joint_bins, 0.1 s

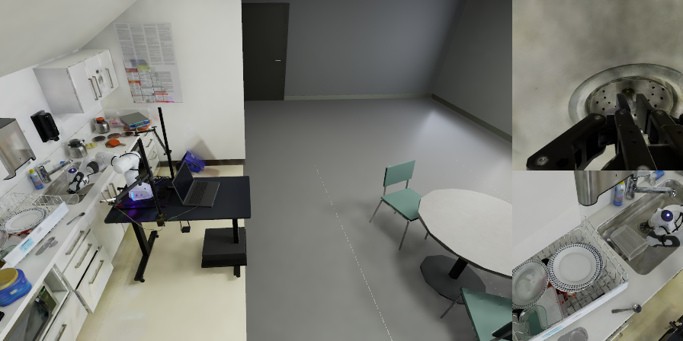R joints -22 89 0 -51 -8 166 10, 764 -298 -151, 38 -18 -91, 43 90 0, 15. Camera -948 1936 1553, -5 -83 -56, -100 6 0

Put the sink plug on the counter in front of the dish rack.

128 117 128 115 128 130 129 0
